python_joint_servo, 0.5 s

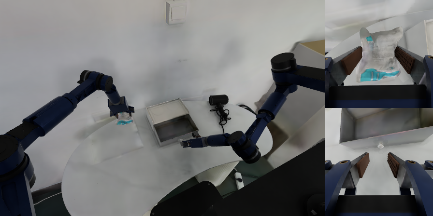R joints -24 74 -113 -157 -81 -54, 364 -60 61, 56 19 -81, -5 -96 -26, 40. L joints 0 62 -53 82 -62 154, 637 192 120, 29 -12 -95, -25 -97 4, 66. Camera 18 237 799, 62 -29 -73, -42 -91 0
right.servo_j([-0.421, 1.289, -1.976, -2.734, -1.408, -0.938])
right.gripper.move(0.040)
left.servo_j([0.002, 1.087, -0.919, 1.439, -1.075, 2.681])
left.gripper.move(0.066)

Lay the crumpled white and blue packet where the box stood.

right.gripper.move(0.042)
left.servo_j([0.051, 0.929, -0.982, 1.408, -1.055, 2.757])
left.gripper.move(0.061)
